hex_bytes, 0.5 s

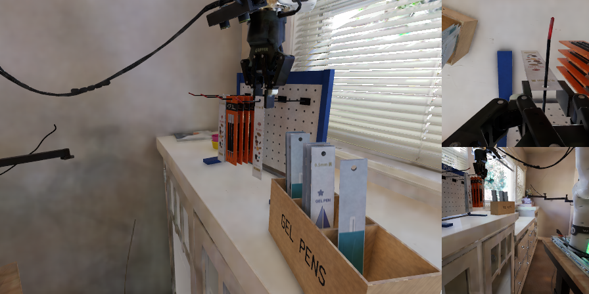R 89 46 514, 0 100 0, -51 0 86, 33. Camera 272, 0 27 96, 100 0 0

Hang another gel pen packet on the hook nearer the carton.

806802809800800800C80
